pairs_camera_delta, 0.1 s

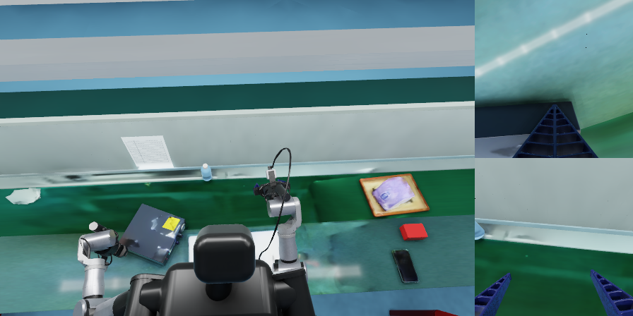R 147 118 1383, -15 -32 94, 98 -17 9, 103. L -558 447 1381, -3 47 88, -93 -33 14, 0. Camera 1429, 0 -56 -83

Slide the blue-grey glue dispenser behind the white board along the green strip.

L: position x=+2 y=+5 z=+11 rotation rx=-0.1 ry=+0.1 rz=-0.2
